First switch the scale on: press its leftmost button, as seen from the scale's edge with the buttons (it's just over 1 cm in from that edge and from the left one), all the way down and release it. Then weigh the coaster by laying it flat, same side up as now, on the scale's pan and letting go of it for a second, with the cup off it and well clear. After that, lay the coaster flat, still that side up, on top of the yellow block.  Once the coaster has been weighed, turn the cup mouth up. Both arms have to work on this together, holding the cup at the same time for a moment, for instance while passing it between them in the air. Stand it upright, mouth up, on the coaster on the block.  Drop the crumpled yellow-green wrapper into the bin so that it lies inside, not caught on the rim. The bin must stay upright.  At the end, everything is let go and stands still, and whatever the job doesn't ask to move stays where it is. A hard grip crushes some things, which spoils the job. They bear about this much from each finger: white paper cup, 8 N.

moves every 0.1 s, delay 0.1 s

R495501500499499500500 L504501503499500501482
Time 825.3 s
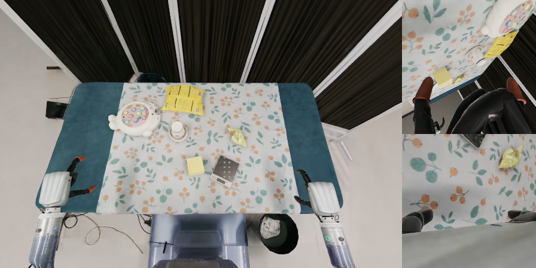C567 R595669271462581545496450587096e617597197 L398661279558559556474448581101e382593198

R491503500497498500500 L507502507498501502482
R482506500494496500500 L516504515497502502494
R475507500493495500500 L521505520495503504500
R469508501492494500500 L527506523494504504500
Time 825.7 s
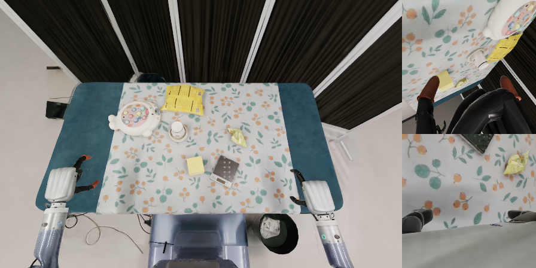C567 R590671271460583539493455589096e617596199 L402662283557563553477450584085e382593201

R469510501491494500500 L527506523494503504500
R468510500490494501500 L528506523494503504500
R468510500490494501500 L528506524494504504500
R468509500491494500500 L529506524494504504500
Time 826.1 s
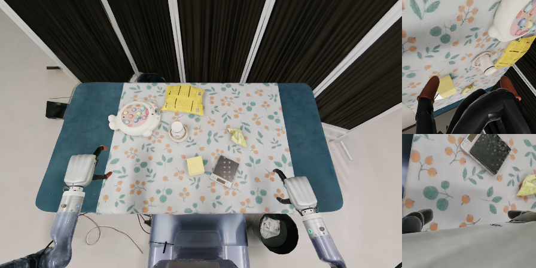C567 R576674271457587524485467593096e617593204 L412665292553572544485457589085e383592211

R468509500491494500500 L529506524494503504500
R468509501490493501500 L529506524494504504500
R468509502491493500500 L529506524494504504500
R468509501491494500500 L529507524494503504500
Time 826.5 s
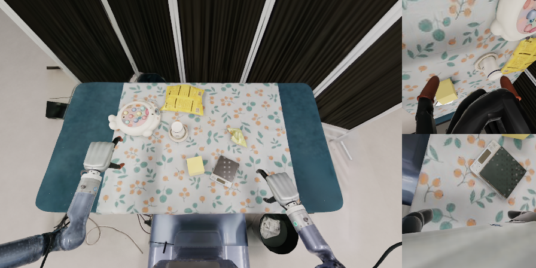C567 R563679271456589508476480595096e615592212 L423668302550580535493464593085e387591222

R466509500490494501500 L529507524495503504500
R467509501491494501500 L529506524494504504500
R466509501491494501500 L528506524494504505500
R466509500490493501500 L528506524494504505500
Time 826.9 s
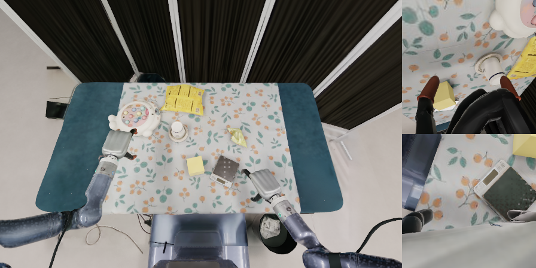C567 R550682271456589492467492594096e611591222 L434671312545586525499472596085e395590235

R465508500490493501500 L529507524494503504500
R466509501491494500500 L529506524494503505500
R466509500491494501500 L529506524494504505500
R469511501491493501500 L529506524494504504500
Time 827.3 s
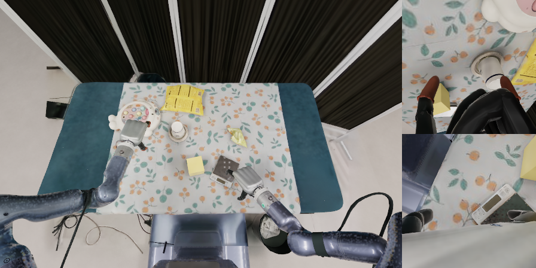C567 R536686271457587476459505591096e604591235 L444674322539591515506481598085e406588246

R471512501491493500500 L527507523494503505500
R479516502491494500500 L528508523494503505500
R487518502492495501500 L526507521495503504500
R494513501495497500500 L518504513496502503500
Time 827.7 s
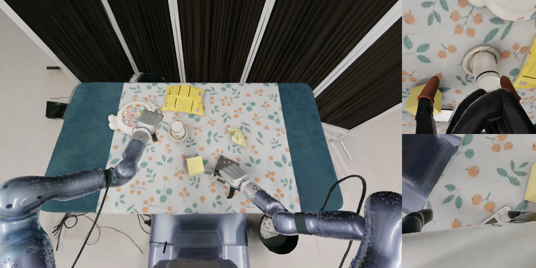C567 R526692272460583461451516586096e596591243 L455677332532594506511490599085e419586254

R496507499497497500500 L513504510497502502500
R499506500 L512504511497502502500
R500505501 L512504510497501502500
R499504500499499500500 L511503508498501502500
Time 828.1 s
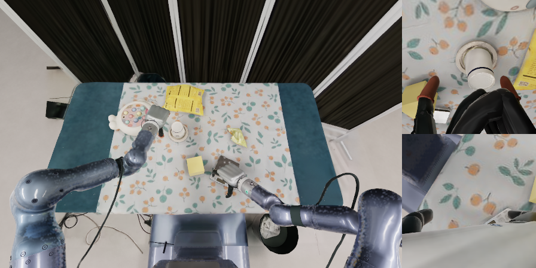C567 R525696272461581457448519583096e595592245 L460678337529596500514495599085e427585257

R500503501 L509503506
L507502505498501501500
L505502504
L506501504499501501500
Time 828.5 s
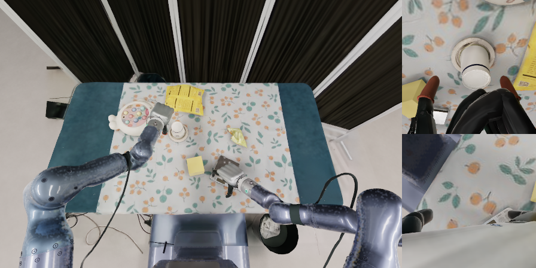C567 R526697273462581456448520583096e595593245 L463679339527596498515498599085e433586259

L505503504
L506502504499500501500
L503502502
L503501500
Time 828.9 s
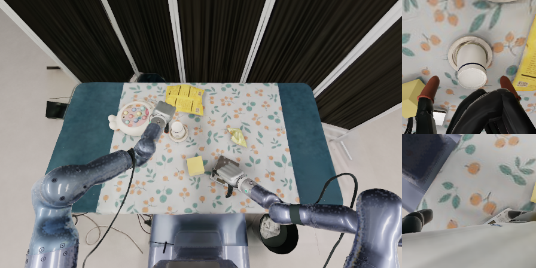C567 R525697273461581456448520583096e595593245 L465680341525597497516499599085e436586259

L500501500
hold
hold
hold
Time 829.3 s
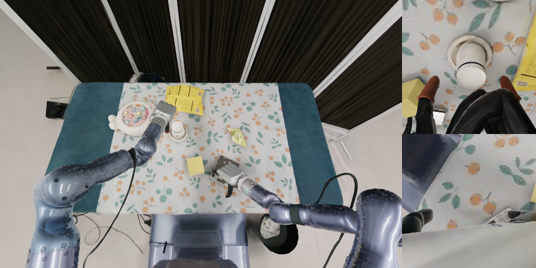C567 R525697273461581456448520583096e595593245 L465680341525597496516500599085e437586259

hold
R500503499
R500506499
R500505500
R501505500499500500500
R501506500
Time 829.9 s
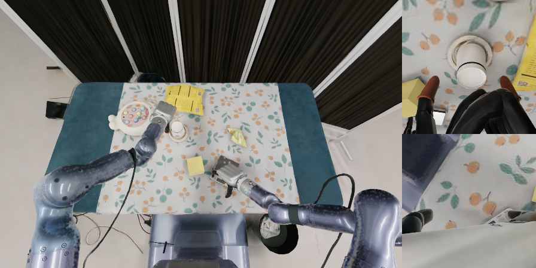C567 R525699273461581456448520583096e595595245 L465680341525597496516500599085e437586259

R500505500
R500503500
R500503500
R500504500
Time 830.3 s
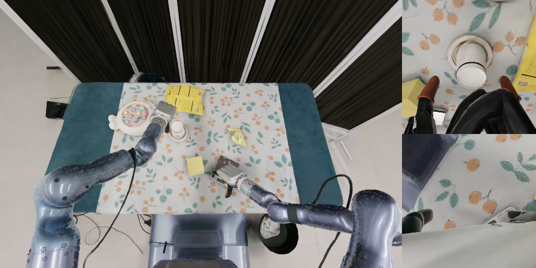C567 R526700273461581455447520583096e595596244 L465680341525597496516500599085e437586259

R500504500
R500503501
R500503501
R500503500
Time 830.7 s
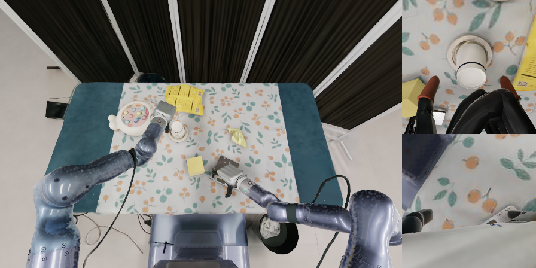C567 R526702273461581455447520583096e594597244 L465680341525597496516500599085e437586259

R501504500
R500500500
R500500500
hold
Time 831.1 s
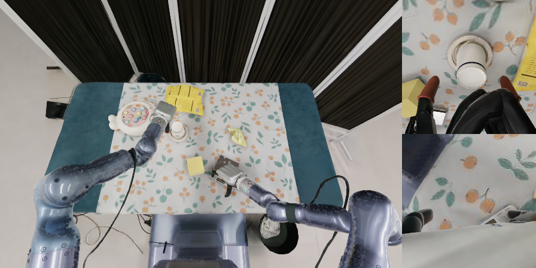C567 R525702273461581456448520583096e594598244 L465680341525597496516500599085e437586259

hold
hold
R502494500501501499487 L507502499
R502487500502502499487 L513505499
R507480506504504498495 L518513499
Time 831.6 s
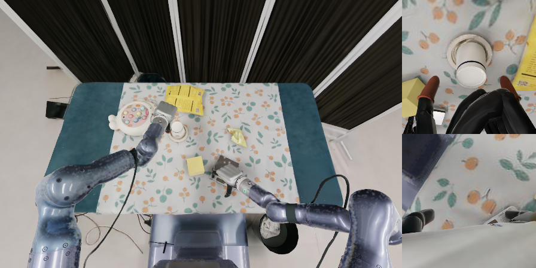C567 R525701273461581456448520583088e594596245 L467680341525597496516500599085e438587259

R513476511505505496500 L518519499
R521479517506506495500 L512522498
R525484520506506496500 L505522499
R528488520506507496500 L500516501500500500470
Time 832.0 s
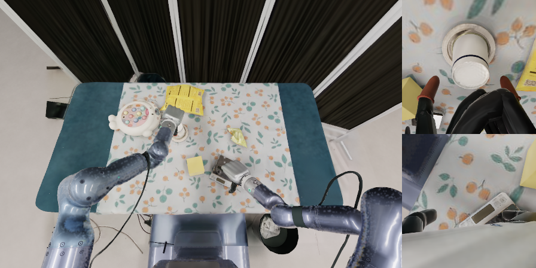C567 R531692278463586465455516588085e594588245 L473688341525597496516500599085e444593260

R528488520506507496500 L500511500499500500470
R528488520505506495500 L500505500500500500491
R528488521506506495500 L499503499
R527488521506506495500 L499502498
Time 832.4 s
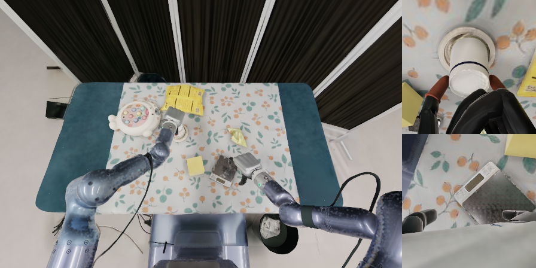C567 R542688286465590475464512592085e596583243 L473691341525597496516499599054e445597259

R528488520506507495500 L499502498
R528488521506507496500 L499502498
R526489519505505496500 L499502498
R518492513503504497500 L499502499
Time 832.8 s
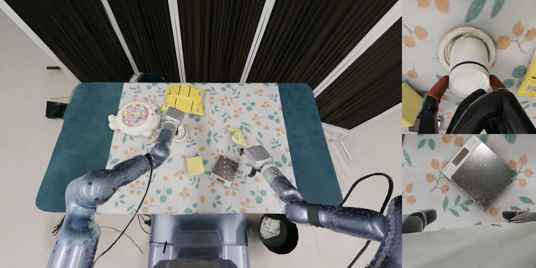C567 R553683294469594485473506596085e597580242 L473691341525597497516499599054e445597259

R514493510503503498500 L500502499
R513494510503503498500 L500502499
R514494510503503498500 L500502498
R510495508503502498500 L500502498
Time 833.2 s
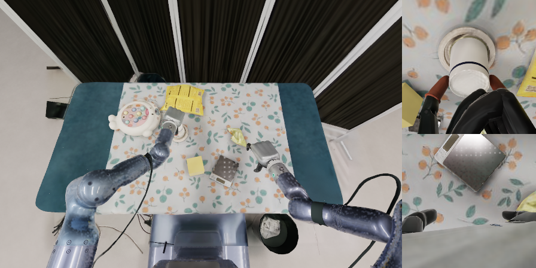C567 R559681298472595490477503597085e597578241 L473691341525597496516499599054e445597259

R508496506502502498500 L500502499
R507496505 L500502499
R507496505502502499500 L500502498
R506497505 L500501498
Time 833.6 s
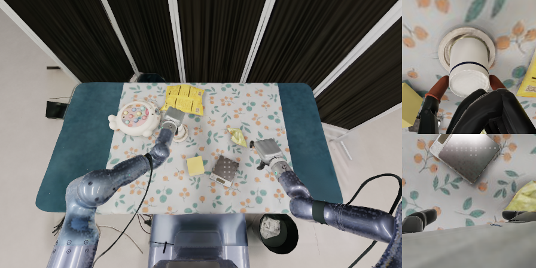C567 R562679301474596493479501598085e597577240 L473691341525597497516499599054e445597259

R505498504 L500501498
R505498504501501499500 L500502499
R504497504
R502498502
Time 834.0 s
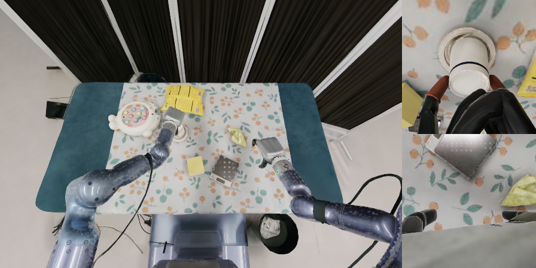C567 R564678302474597495481500598085e598577240 L473691341525597497516499599054e445597259

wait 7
L500499499
L500496498
L502486498
L505476500500501500500
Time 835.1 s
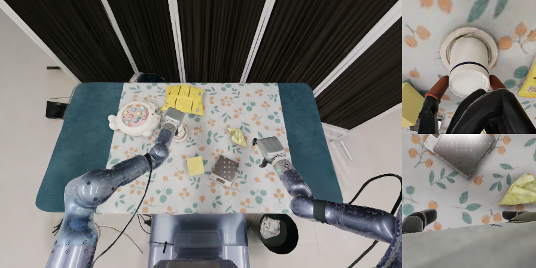C567 R564678303475597495481500598085e598577240 L473691340525597495516501599054e444595259

L510467502
L514465499501502500500
L522478496
L525490496502502500500
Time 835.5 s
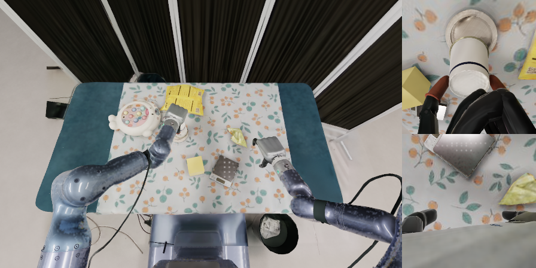C567 R564678303475597495481500598085e598577240 L478680338525597494518501598054e446587260

L529504492
L531510492501503500500
L531512493
L526509495501502500500
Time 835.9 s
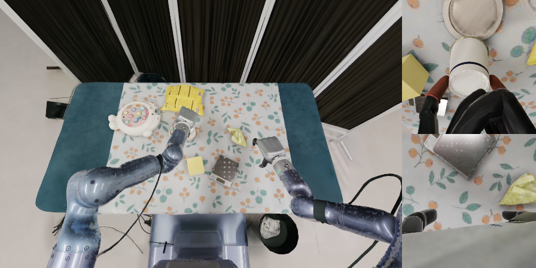C567 R564678303475597495481500598085e598577240 L489683335525597494522501598054e452589259

L519506496
L515504498
L514503499501501500500
L513502499
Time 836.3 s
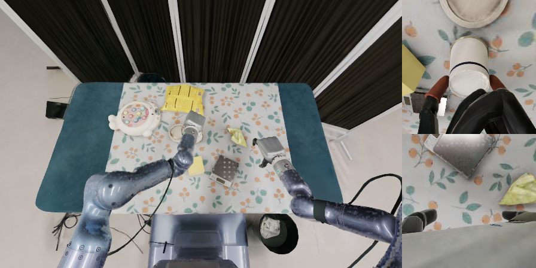C567 R564678302475597495481500598085e598577240 L497687333525597493523501597054e458593259

L511501499
L509500500
L506499501
L506499501
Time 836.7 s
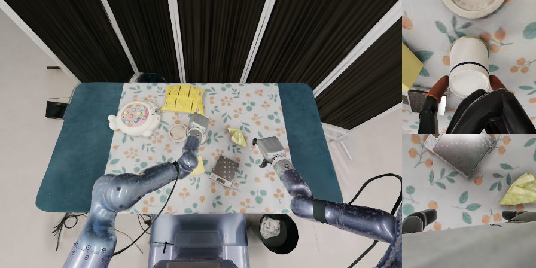C567 R564678302475597495481500598085e598577240 L501688332525597493524501597054e460595258

L507500501501501499500
L508500500
L505499501
L503498502
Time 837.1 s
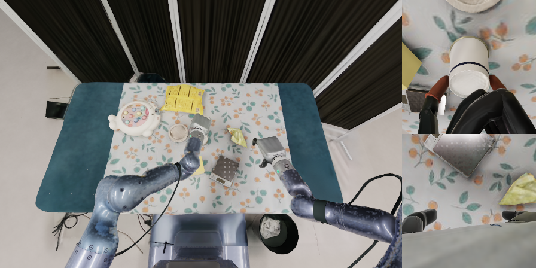C567 R564678302475597495481500598084e598577240 L503690331525597493525501597054e461596257

L502497502
L502496502
L501496502
L501497502
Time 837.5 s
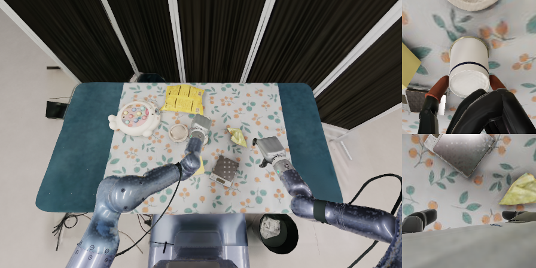C567 R564678302475597495481500598084e598577240 L503690331525596493525500597054e462596257

L500497502
L501498502
hold
hold
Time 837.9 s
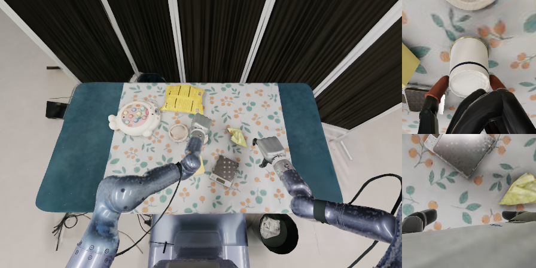C567 R564678302475597495481500598084e598577240 L503689332525597494525500597054e462596257

hold
hold
L500504499
L500508499
L499509500
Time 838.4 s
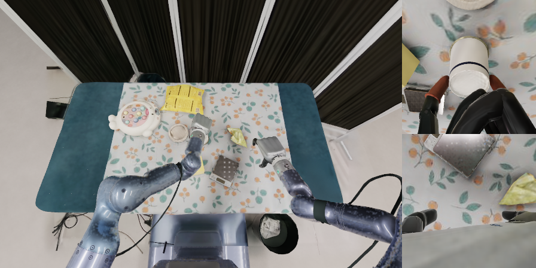C567 R564678302475597495481500598084e598577240 L504690331525597494525500597054e462597257

L499507501
L499505501
L498504500
L498502500500500501534
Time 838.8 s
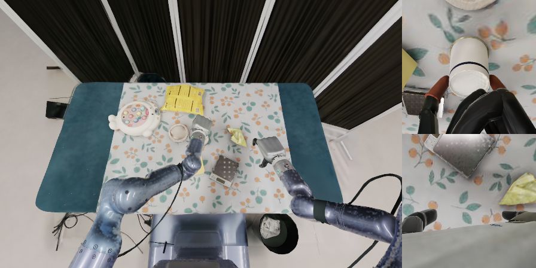C567 R564678302475597495481500598084e598577240 L504692331526596494525500597054e463599257

L498501501500500501534
L499500501500499500517
L499500501500500500505
hold
